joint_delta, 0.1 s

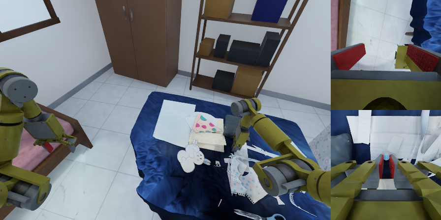R joints -52 98 -101 49 -2 -88 -61, 558 -400 17, -1 -5 -100, -97 26 -1, 13. L joints -122 -84 109 -115 -24 143 -33, 408 433 250, -2 2 -100, 1 -100 -2, 83. Torso joints 268. Base. Camera 59 1 831, 71 0 -70, 0 -100 -1

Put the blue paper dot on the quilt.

R499500500509500490500497 B500500500
